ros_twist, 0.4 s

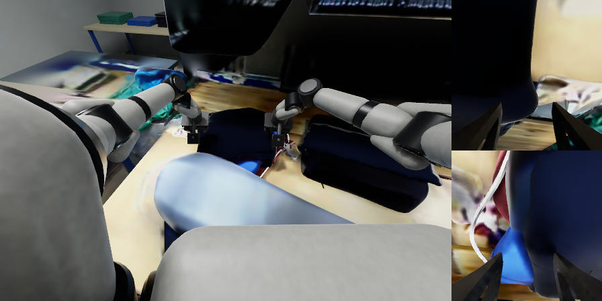R 610 -149 88, 30 -6 -95, 17 99 -1, 49. L 630 173 88, 32 1 -95, 0 100 1, 49. Base. Camera 62 58 571, 68 0 -73, -1 -100 -1

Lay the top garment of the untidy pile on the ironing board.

right_twist: {linear: {x: 0.001, y: 0.001, z: 0.001}, angular: {x: 0.00, y: -0.01, z: 0.00}}
right_gripper: {position: 0.000}
left_twist: {linear: {x: 0.001, y: -0.004, z: 0.001}, angular: {x: 0.00, y: 0.00, z: -0.01}}
left_gripper: {position: 0.000}
cmd_vel: {linear: {x: 0.000, y: 0.000}, angular: {z: 0.000}}
